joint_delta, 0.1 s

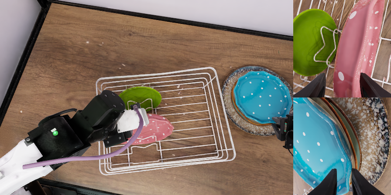R joints -23 95 59 -31 -21 58, 363 -390 80, 48 19 -86, -84 -19 -51, 17. L joints -39 79 62 -41 3 23, 264 78 166, 39 -36 -85, -85 -49 -18, 40. Camera 151 1 758, 31 6 -95, 18 -98 0

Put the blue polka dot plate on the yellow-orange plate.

R501501498502504497501 L500500500500500500499
